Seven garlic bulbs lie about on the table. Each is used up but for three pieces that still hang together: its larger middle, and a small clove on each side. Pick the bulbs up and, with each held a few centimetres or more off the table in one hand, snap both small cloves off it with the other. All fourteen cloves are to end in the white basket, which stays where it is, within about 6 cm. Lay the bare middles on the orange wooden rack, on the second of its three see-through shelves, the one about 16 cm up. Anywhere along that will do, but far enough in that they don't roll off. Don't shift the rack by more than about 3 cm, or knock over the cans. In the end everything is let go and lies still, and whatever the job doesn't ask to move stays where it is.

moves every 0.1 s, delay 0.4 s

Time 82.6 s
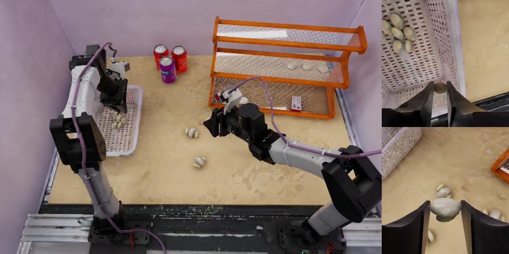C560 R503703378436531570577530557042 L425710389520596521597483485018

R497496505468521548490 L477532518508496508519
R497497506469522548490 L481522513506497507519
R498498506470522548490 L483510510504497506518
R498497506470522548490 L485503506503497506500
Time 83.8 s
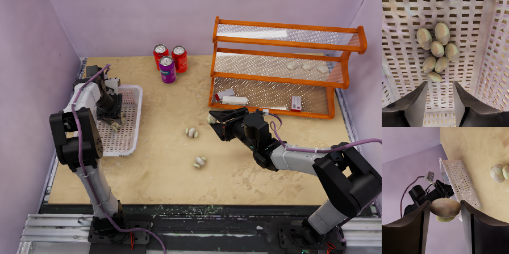C560 R507704380449532580500593463042 L413728393505596526600495498036

R493502497501498502490 L573476482551510494500
R496500498 L576472495558510488500
R497498498 L578463507561510481500
R498497499 L580456509561511475500
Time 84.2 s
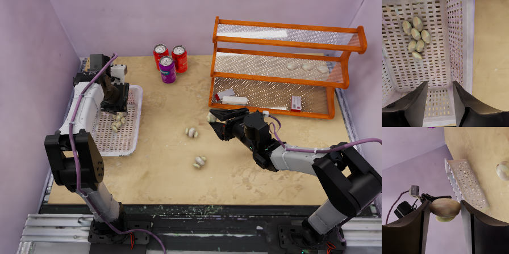C560 R507704380449531580494592461042 L428707385507590543599497490036

R499498499 L582453507549512474500
L584451502539514475500
L584452498527515479500
L579457496517514484500
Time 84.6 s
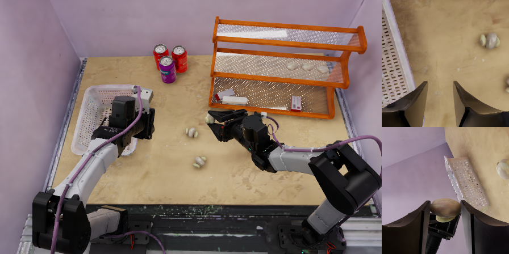C560 R505704380448529580493592462042 L454708372528564572595494469036

L561472507510508489500
L549478519507503491500
L533477532509497491500
L524477537509495491500
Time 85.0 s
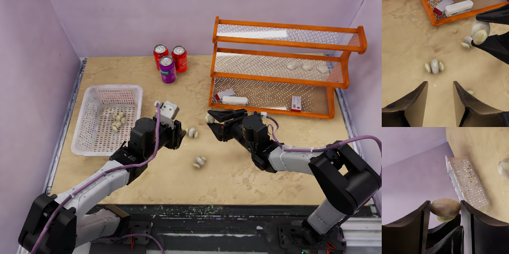C560 R505704380448529580493592462042 L482703367556535575582488444036

L516475532510494492500
L511472528510494492500
L506470522510494492500
L503471518509494493500
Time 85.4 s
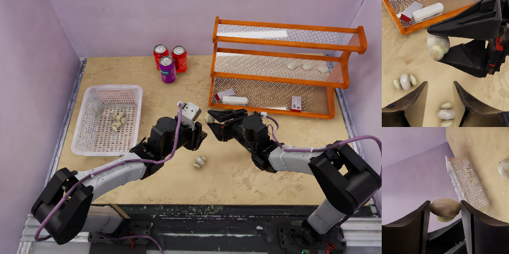C560 R505704380448529580493592462042 L498705367565535568575486436036

L501473516508494494500
L500475515508494494500
L500475515508494494500
L500476515507494494500
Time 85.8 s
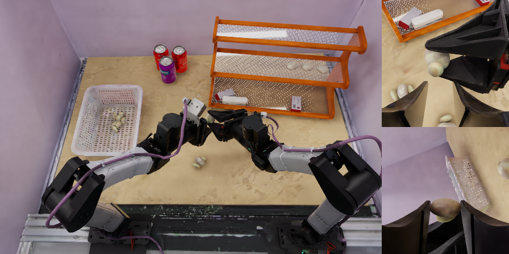C560 R505704380448529580493592462042 L501706371565533568575485436036

L500478513507495495500
L501481510506496495500
R499498500 L500488506504498497500
R499498500 L499497502
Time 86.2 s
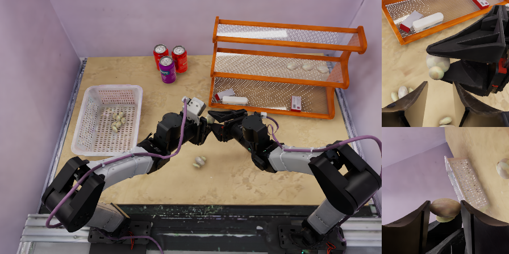C560 R505704380448530580493592462042 L501704372565531570576486436036

L499502500
R500498500 L499504499
L499504499
L499504499
